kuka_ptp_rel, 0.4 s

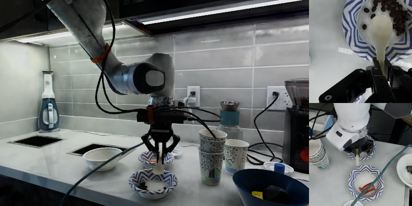R joints 6 17 4 -116 -2 132 -38, 582 98 74, -2 0 -100, -77 63 2, 12. Camera 261 -408 323, 51 86 -9, 86 -51 -1

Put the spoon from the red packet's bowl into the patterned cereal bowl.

PTP_REL {A1 0.03, A2 0.90, A3 -0.25, A4 -2.29, A5 -0.47, A6 3.21, A7 0.28}
GRIP(0.3)
